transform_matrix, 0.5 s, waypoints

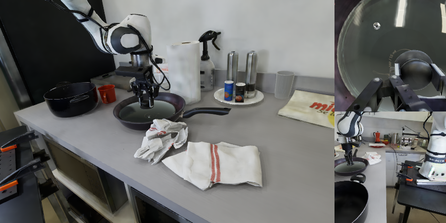R 626 30 66, -6 1 -100, -40 92 3, 47. Camera 265 -664 398, 50 75 -44, 80 -59 -9
matrix: -0.914 -0.402 -0.056 0.626 -0.403 0.915 0.008 0.030 0.048 0.030 -0.998 0.066; gripper: 0.047

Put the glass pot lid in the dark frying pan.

matrix: -0.914 -0.406 -0.004 0.636 -0.406 0.914 -0.001 0.023 0.004 0.001 -1.000 0.056; gripper: 0.007
